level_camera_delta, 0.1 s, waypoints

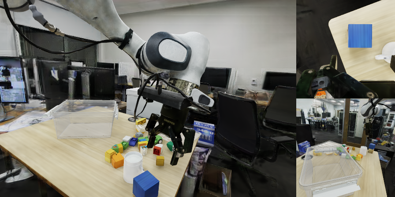R 50 253 352, -24 95 -21, -65 0 76, 88. Camera 412, 2 24 97, 100 -6 0

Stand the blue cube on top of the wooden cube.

R493494497499499502500
